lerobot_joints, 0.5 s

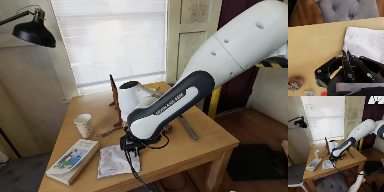R joints 10 51 -4 -83 4 135 57, 712 87 19, 0 0 -100, 78 63 0, 9. Camera 469 435 536, 42 -78 -47, -89 -45 -6
{"j1.pos": 10.1, "j2.pos": 51.3, "j3.pos": -4.2, "j4.pos": -83.3, "j5.pos": 3.6, "j6.pos": 134.6, "j7.pos": 57.1, "grip.pos": 10}

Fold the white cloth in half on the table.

{"j1.pos": 10.5, "j2.pos": 45.1, "j3.pos": -4.7, "j4.pos": -85.7, "j5.pos": 3.2, "j6.pos": 130.5, "j7.pos": 57.2, "grip.pos": 0}
